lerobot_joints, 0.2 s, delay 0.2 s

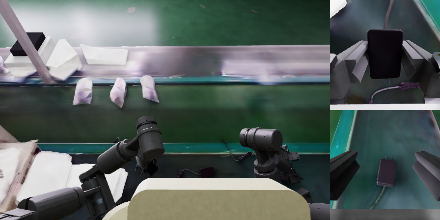R joints -71 98 68 -116 -69 134 62, 327 -449 104, 0 -74 -67, -100 1 -1, 70. L joints -121 -111 152 -101 -18 133 -124, 346 124 74, 6 6 -100, 75 -66 1, 39. Camera -7 43 895, 62 2 -79, 1 -100 -2
{"right_j1.pos": -71.3, "right_j2.pos": 97.8, "right_j3.pos": 67.8, "right_j4.pos": -115.8, "right_j5.pos": -69.4, "right_j6.pos": 133.6, "right_j7.pos": 62.1, "right_grip.pos": 91, "left_j1.pos": -120.7, "left_j2.pos": -110.6, "left_j3.pos": 152.3, "left_j4.pos": -101.3, "left_j5.pos": -18.4, "left_j6.pos": 133.4, "left_j7.pos": -124.1, "left_grip.pos": 51}

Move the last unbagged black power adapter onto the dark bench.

{"right_j1.pos": -71.3, "right_j2.pos": 97.8, "right_j3.pos": 67.8, "right_j4.pos": -115.8, "right_j5.pos": -69.4, "right_j6.pos": 133.6, "right_j7.pos": 62.1, "right_grip.pos": 93, "left_j1.pos": -116.0, "left_j2.pos": -108.0, "left_j3.pos": 158.3, "left_j4.pos": -99.8, "left_j5.pos": -16.7, "left_j6.pos": 127.4, "left_j7.pos": -128.2, "left_grip.pos": 0}
